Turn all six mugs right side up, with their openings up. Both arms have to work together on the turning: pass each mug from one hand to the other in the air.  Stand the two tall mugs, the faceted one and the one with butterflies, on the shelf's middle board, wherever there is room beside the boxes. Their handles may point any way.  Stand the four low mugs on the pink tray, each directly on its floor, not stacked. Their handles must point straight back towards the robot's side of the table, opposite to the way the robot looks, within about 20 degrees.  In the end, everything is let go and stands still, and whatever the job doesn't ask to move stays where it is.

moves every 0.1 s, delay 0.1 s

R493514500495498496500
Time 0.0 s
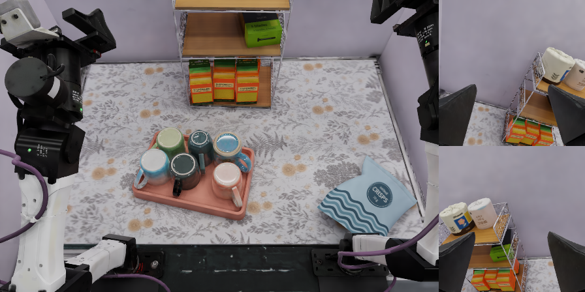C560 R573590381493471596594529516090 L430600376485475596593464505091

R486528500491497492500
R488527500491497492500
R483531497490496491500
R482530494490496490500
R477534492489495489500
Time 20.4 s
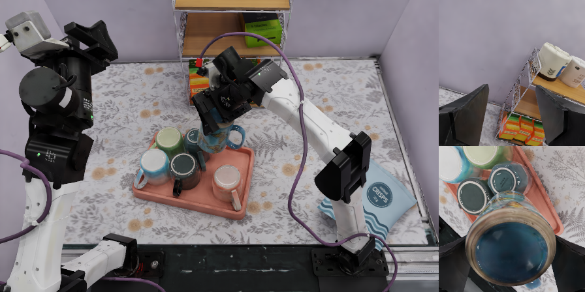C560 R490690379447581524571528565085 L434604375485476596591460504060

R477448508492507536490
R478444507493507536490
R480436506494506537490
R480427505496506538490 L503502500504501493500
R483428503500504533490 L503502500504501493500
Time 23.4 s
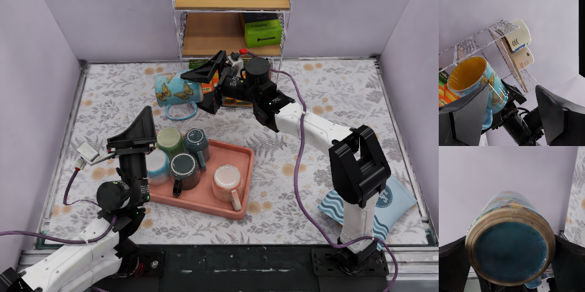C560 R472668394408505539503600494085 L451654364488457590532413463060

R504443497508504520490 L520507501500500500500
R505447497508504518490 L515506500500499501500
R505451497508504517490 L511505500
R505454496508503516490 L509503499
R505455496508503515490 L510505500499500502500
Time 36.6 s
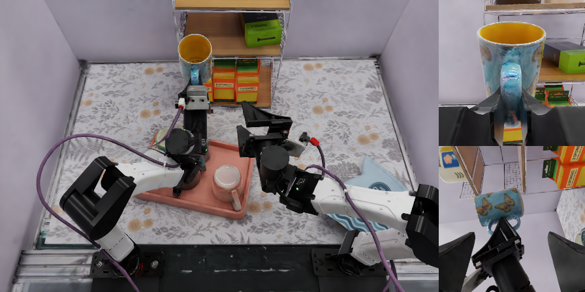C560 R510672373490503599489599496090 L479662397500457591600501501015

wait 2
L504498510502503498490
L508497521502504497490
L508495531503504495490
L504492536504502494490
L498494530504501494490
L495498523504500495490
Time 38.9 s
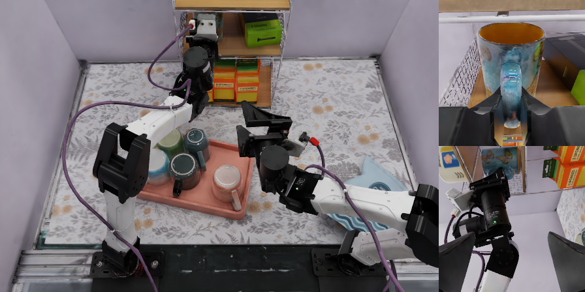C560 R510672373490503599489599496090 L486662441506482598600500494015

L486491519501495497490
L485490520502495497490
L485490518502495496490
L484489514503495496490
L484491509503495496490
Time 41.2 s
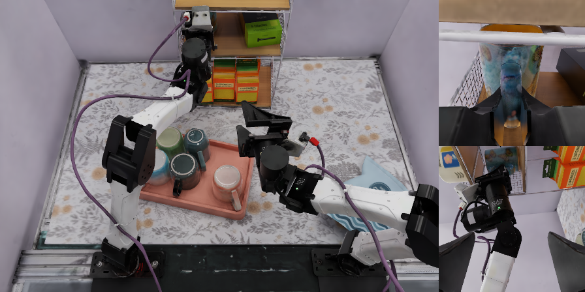C560 R510672373490503599489599496090 L482663450499480598600496500015

L502499499
L502499499
L502499499
L502499499
L502499499
L502500499
L502499499500501500528
L502499498500501500528
L501499497500501500525
L501507497496501502500
L499508485496499502500
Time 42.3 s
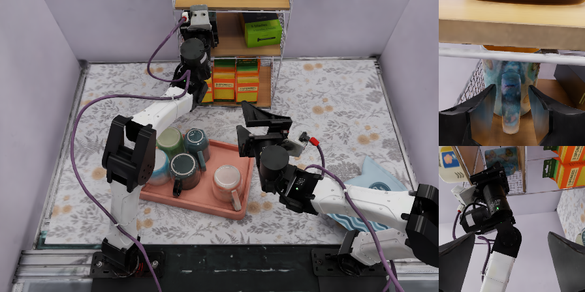C560 R510672373490503599489599496090 L481659449499475597600494500042

L497508474496498502500
L495508461495498502500
L496504454495498502500
L496504451495498502500
L495507451494497502500
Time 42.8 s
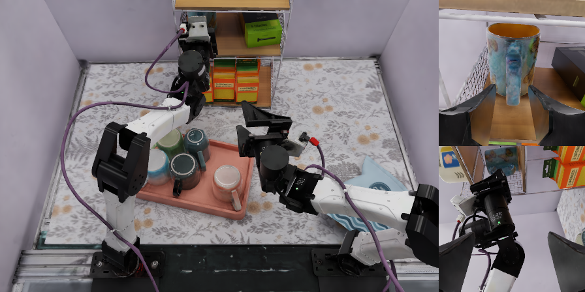C560 R510672373490503599489599496090 L481660438499476597600494499042

L494512453493496503500
L494517454491496503500
L494518469492496504500
L494528472485495504500
L494539474478494504500
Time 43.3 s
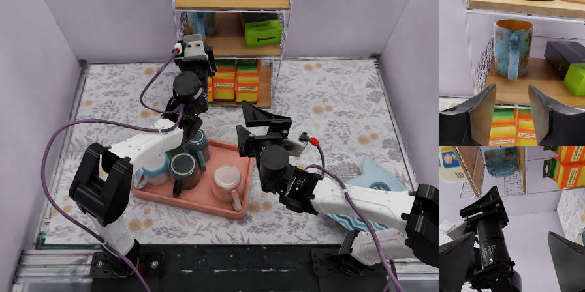C560 R510672373490503599489599496090 L480657420498476597600491500042

L495546477475495505500
L495550474470495503500
L492554474466493502500
L492559472462493502500
L493555469461493501500
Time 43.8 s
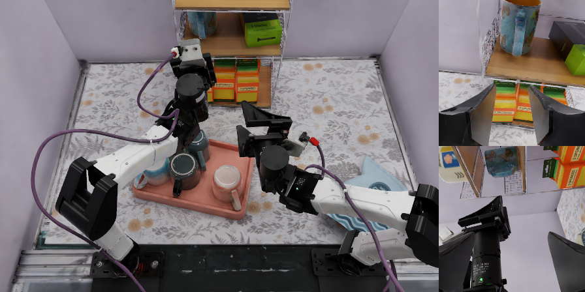C560 R510672373490503599489599496090 L479663412494496600599487506042

L490549468462492501500
L486547465462491502500
L485547463462491503500
L484549460461492504500
L485552459460492504500
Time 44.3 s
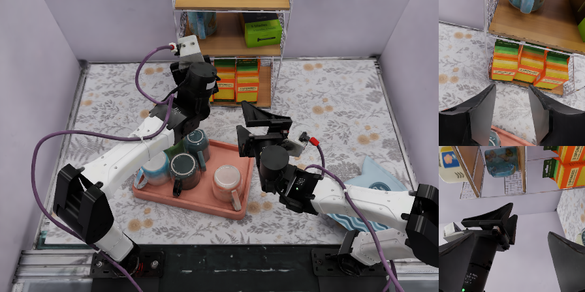C560 R510672373490503599489599496090 L479669404491528595597482515042

L486558459458493505500
L486560459457493505500
L484558457458493506500
L484552456459493505500
L481547456460492504500
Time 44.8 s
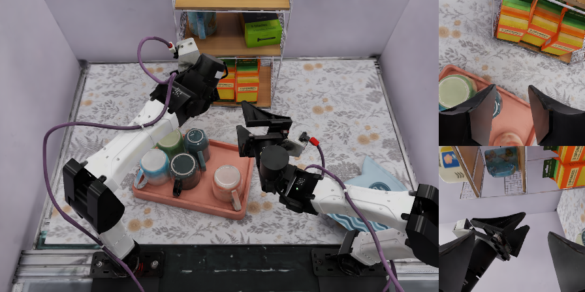C560 R510672373490503599489599496090 L480678395489559580595483525042

L481545461463492503500
L481544465465492503500
L481545469471494505500
L482542473476495507500
L482538475480497508500
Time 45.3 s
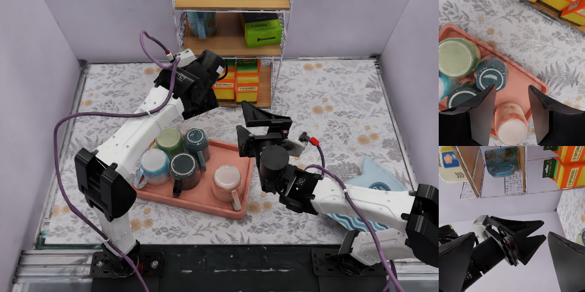C560 R510672373490503599489599496090 L479687389490580560593486535042

L481537477482497509500
L480537478483498510500
L480535480484497510500
L480532481485498510500
L481530483486498510500
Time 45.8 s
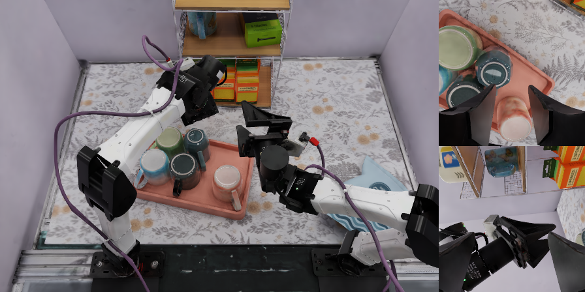C560 R510672373490503599489599496090 L479693386490584554592488536042

L481531483487498510500
L482527485488498509500
L482525485488498509500
L483519486489498508500
L483518487490498509500
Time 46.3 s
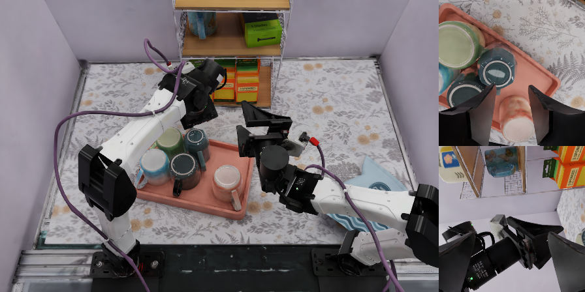C560 R510672373490503599489599496090 L478696385489585551592490537042

L483519486490498509500
L483519486490498509500
L484518486490498509500
L485515487491498508500
L487510488493499507500
L490504490495499505500
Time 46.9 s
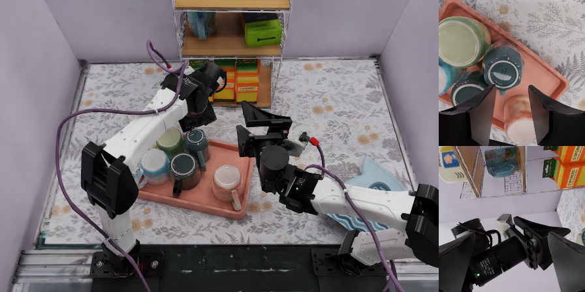C560 R510672373490503599489599496090 L476700384485588546592496538042

L492500494498499503500
L496499497
L498498500
L500498501
L501498501
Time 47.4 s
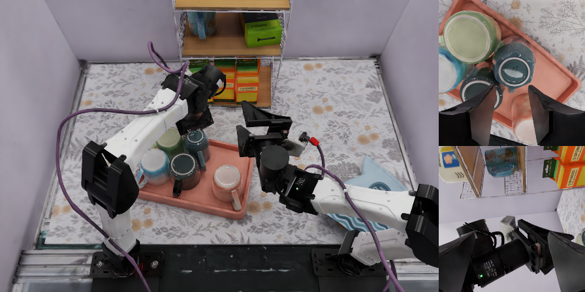C560 R510672373490503599489599496090 L474701382481588543592501539042

L501498501
L501498501
L501498501
L501498501
L501498501
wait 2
L502500503501501499540
L504502505502501499540
L504506506502501499533
L504508506502501499506
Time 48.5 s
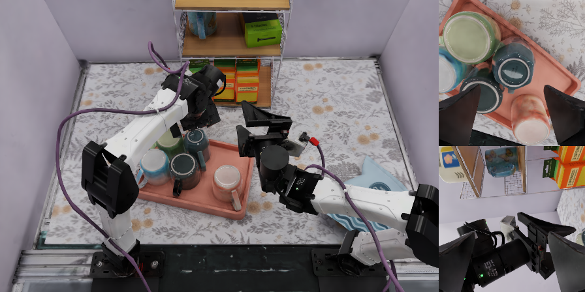C560 R510672373490503599489599496090 L474701382481588543592500539081

L504512507
L505514509502500498500
L505523508503500498500
L505528508503501498500
L505524506502501498500
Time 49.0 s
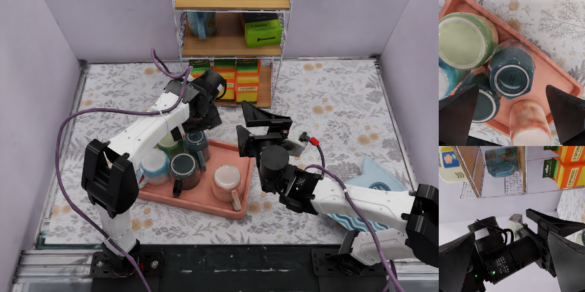C560 R510672373490503599489599496090 L474708383481588543592501540085

L505517507503501498500
L506512508504501498500
L504515504
L502514503
L503510503502501499500
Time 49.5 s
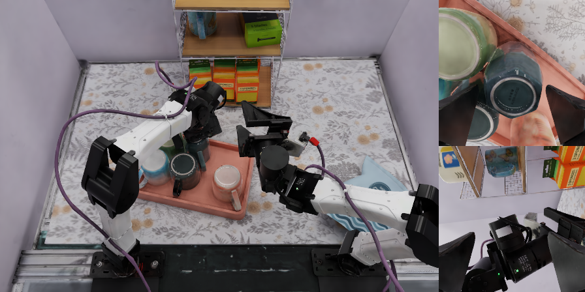C560 R510672373490503599489599496090 L474717383480589542592501540085

L503506504
L503505504
L503506503501501499500
L502507502
L502505502
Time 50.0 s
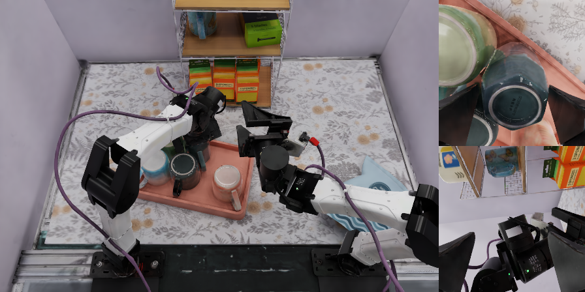C560 R510672373490503599489599496090 L474721383481588543592501540085

L502504502
L502502502
L503500502
L502500502
L502500502
L502500501
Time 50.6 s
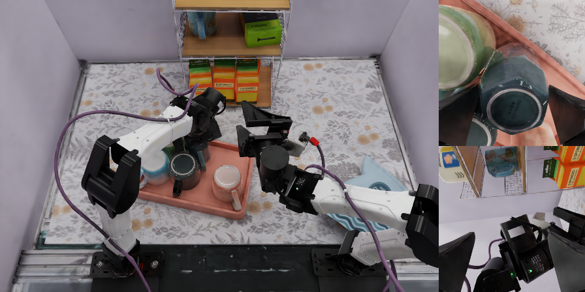C560 R510672373490503599489599496090 L474722383481588543592500540085

hold
hold
hold
hold
R500500500500500500470 L501500500499500500460
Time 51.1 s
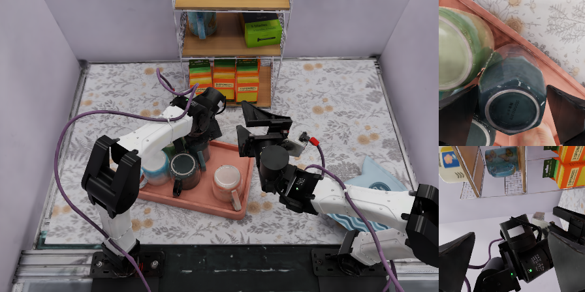C560 R510672373490503599489599496090 L474722383481588544592500540085

R499500500500501500470 L501501500499500500460
R498500500500501500479 L500501499499500501460
R497500500 L500501499499500501460
R496501500 L499496497498500501460
R495502500 L497492495497500502490
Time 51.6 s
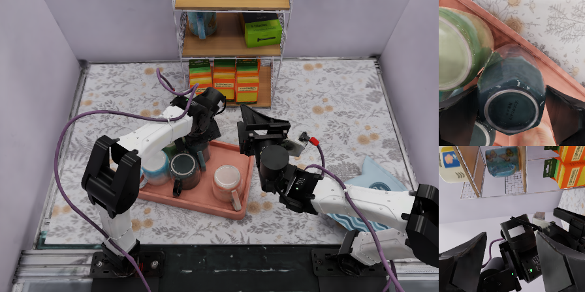C560 R510671373490503600489599496060 L474722383482588544592500540078

R493503499500502499500 L496483494497500502490
R492504499 L496475494497500502490
R493504500 L500462498499501498490
R495505501 L505454501500502494490
R496504501 L508448504502503490490
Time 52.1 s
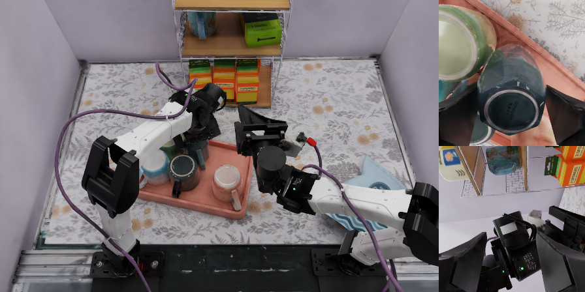C560 R508671372491503600488599496060 L474717382482589541592501539078

R496505501 L507457503502503491490
R494505500 L510460506504503485490
R494505500 L514462508506504479490
R493505500 L517457511509504473490
R493505500500502499500 L521450516513504468490
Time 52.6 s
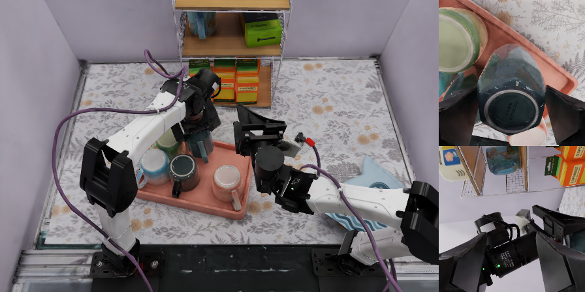C560 R507671373491502600488599497060 L476708384493592539592491537078

R493506500 L524448517514504465490
R493506500 L525452516514505465490
R493506500499503499500 L525456515512505465490
R493505499499503498500 L526456515512505464490
R493505499 L527452516513506463490
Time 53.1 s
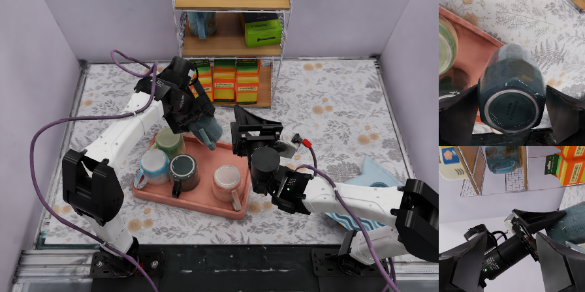C560 R505671372492502600488599497060 L479699388522586545584460536078

R494507499499502498500 L528447516515505462490
R494509500499502498500 L528443516516506462490
R494509500499502498500 L528440515516506462490
R492508500 L527438515516507462490
R492507500 L526437514517507462490
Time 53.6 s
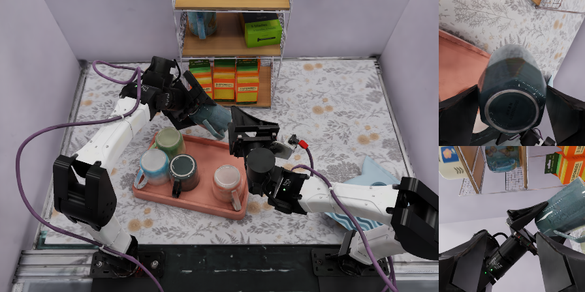C560 R504672372493502600488599497060 L483694392549572549566433533078

R494506500 L525437512517507463490
R496506500 L523437509517507465490
R497505500 L521436507517507469490
R497505500 L518437505517507472490
R497505500 L516439503517507474490
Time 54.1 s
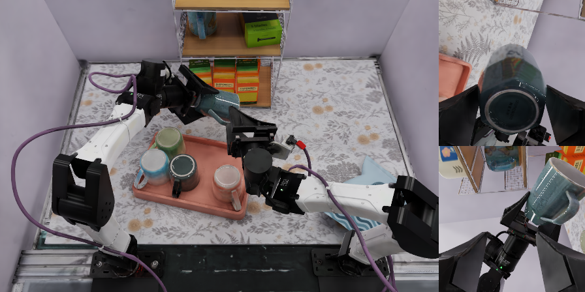C560 R503672372493502600488599497060 L488688397568552552543415530078

R498505500 L513443502516507475490
R499504500 L511448499515506479490
L511450500514506478490
L511453502514506477490
L510456501514506479490
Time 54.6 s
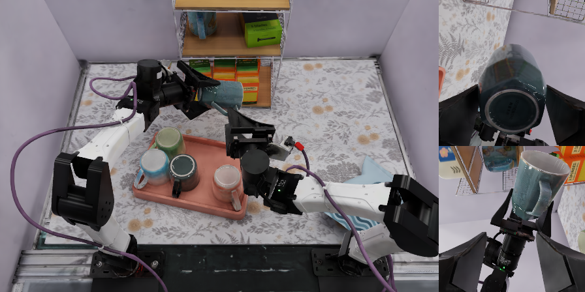C560 R502673372494503600489599497060 L490683399576536554526407526078

L508460500513505484490
L506464499512505488490
L506469498510505491490
L505473497509505493490
L504477497509505494490
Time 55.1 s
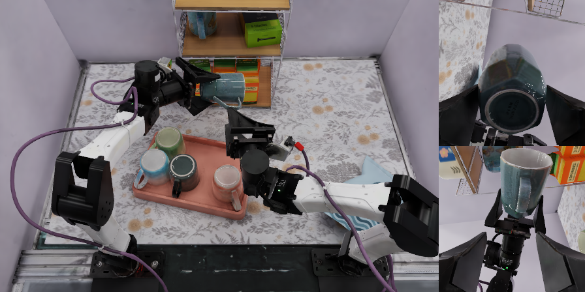C560 R502673372494503600489599497060 L491678400580525555515404522078

L504479497508504495490
L502482499508503496490
L501486500506501498490
L500490501505500499490
L500494501503499500490
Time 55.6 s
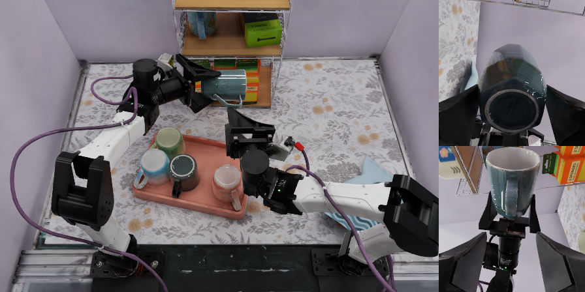C560 R502673372494503600489599497060 L493673399583518552511402516078

L499496501
L499497501
L499498501
L499498501
L499498501
hold
L499498501
hold
L499498500
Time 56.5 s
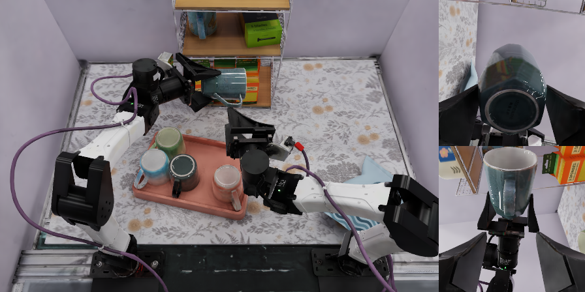C560 R502673372494503600489599497060 L493673400583517553511402515078

L500498500
hold
L500498499
L500498499
L500498499
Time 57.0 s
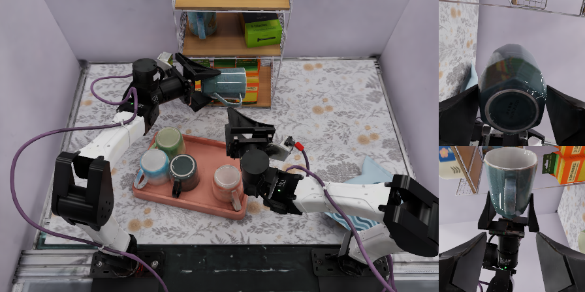C560 R502673372494503600489599497060 L492673400583518554511402515078

L500497499
L500497499
L500497499
R498499514500498501500 L500496499
R496499525500497502500 L500497499
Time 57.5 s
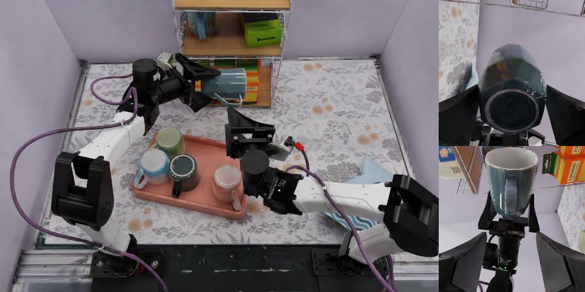C560 R502673372494503600489599497060 L492673400583518554511402515078

R495498529500496502500 L501498500
R497497529500498502500 L501499500
R497496522500498502500
R498495519
R499497517
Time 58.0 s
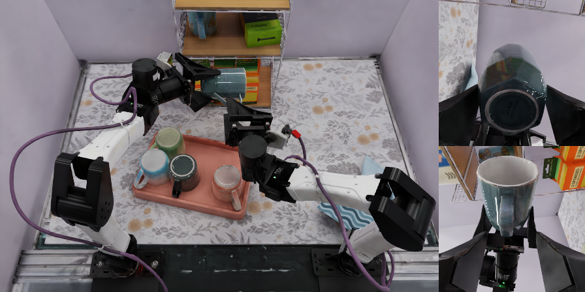C560 R501674381494504600489599496060 L492672400583518554511402515078

R501498516
R501497514
R501496512501500502500
R501495512
R501495512
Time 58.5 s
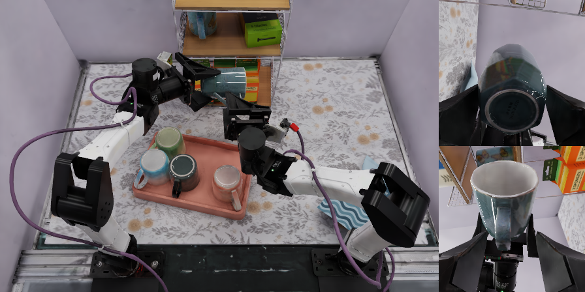C560 R501675386493504600489599495060 L492672400583517554511402515078

R502496511
R502495508
R502495505
R502495504
R502495504
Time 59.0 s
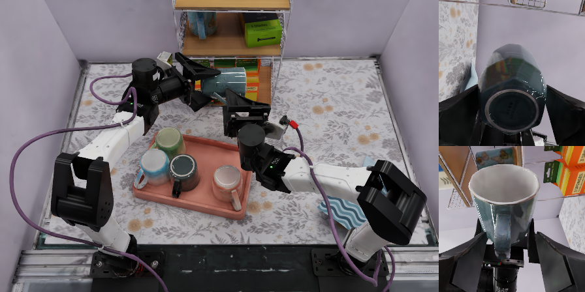C560 R501675388493504600488599495060 L492672400583517554511402515078

R502495504
R502496503
R501497502
hold
hold
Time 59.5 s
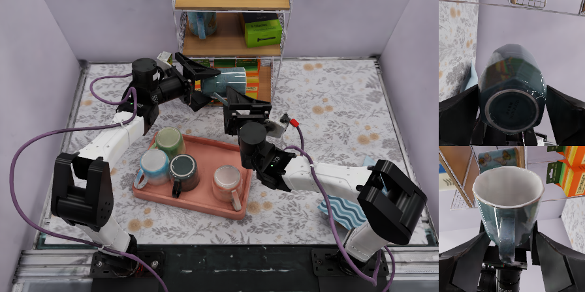C560 R501674389493503600487599496060 L492672400583517554511402515078

hold
R500500500500501499460
R500500500500501499460
R500500500500501499460
R500501500499501499477
